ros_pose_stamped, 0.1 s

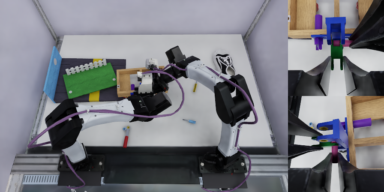R 301 5 125, -20 86 -47, 96 7 -28, 11. L 262 34 127, 83 8 -55, 9 -100 -2, 23. Camera -181 12 955, 48 2 -88, 1 -100 -2
right_pose: {position: {x: 0.3011, y: 0.0047, z: 0.1253}, orientation: {x: -0.633, y: -0.577, z: -0.252, w: 0.450}}
right_gripper: {position: 0.0113}
left_pose: {position: {x: 0.2619, y: 0.0342, z: 0.1269}, orientation: {x: -0.879, y: -0.034, z: -0.475, w: 0.029}}
left_gripper: {position: 0.0232}

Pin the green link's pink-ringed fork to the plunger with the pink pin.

right_pose: {position: {x: 0.3020, y: 0.0040, z: 0.1244}, orientation: {x: -0.633, y: -0.577, z: -0.252, w: 0.450}}
right_gripper: {position: 0.0000}
left_pose: {position: {x: 0.2615, y: 0.0362, z: 0.1261}, orientation: {x: -0.879, y: -0.031, z: -0.476, w: 0.033}}
left_gripper: {position: 0.0396}
